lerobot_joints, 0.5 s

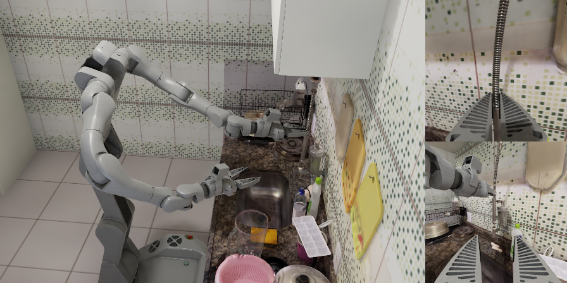R joints -28 -75 -83 -98 68 29 12, 624 -163 320, 74 66 -14, 67 -74 0, 70. L joints 17 1 57 -56 -51 8 59, 854 64 409, 95 26 -18, 26 -96 -3, 14. Camera 614 -1548 1431, -9 82 -56, 99 11 0
{"right_j1.pos": -28.2, "right_j2.pos": -75.3, "right_j3.pos": -82.6, "right_j4.pos": -97.7, "right_j5.pos": 68.1, "right_j6.pos": 28.8, "right_j7.pos": 12.3, "right_grip.pos": 59, "left_j1.pos": 17.0, "left_j2.pos": 1.4, "left_j3.pos": 57.2, "left_j4.pos": -56.3, "left_j5.pos": -50.7, "left_j6.pos": 7.8, "left_j7.pos": 59.0, "left_grip.pos": 11}

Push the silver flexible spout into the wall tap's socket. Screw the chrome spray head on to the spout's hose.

{"right_j1.pos": -28.2, "right_j2.pos": -75.3, "right_j3.pos": -82.6, "right_j4.pos": -97.7, "right_j5.pos": 68.1, "right_j6.pos": 28.8, "right_j7.pos": 12.3, "right_grip.pos": 60, "left_j1.pos": 18.8, "left_j2.pos": -0.3, "left_j3.pos": 55.4, "left_j4.pos": -54.2, "left_j5.pos": -48.0, "left_j6.pos": 7.0, "left_j7.pos": 57.6, "left_grip.pos": 0}
